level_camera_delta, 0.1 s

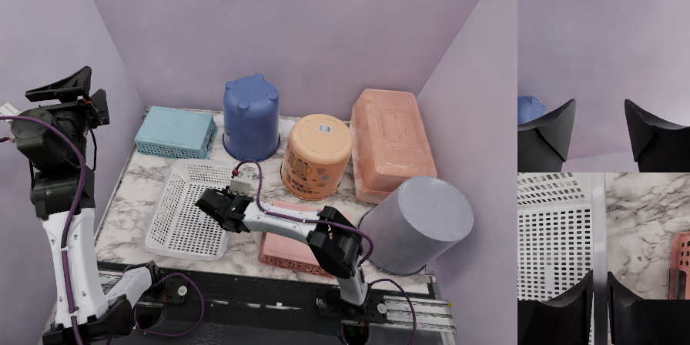R -66 836 407, 3 66 75, 98 14 -16, 15. L -346 398 473, -23 -12 97, 2 -99 -12, 61. Camera 939, 2 84 54, 100 -2 0

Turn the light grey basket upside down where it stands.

R483481504503499518485 L500500500500500500501
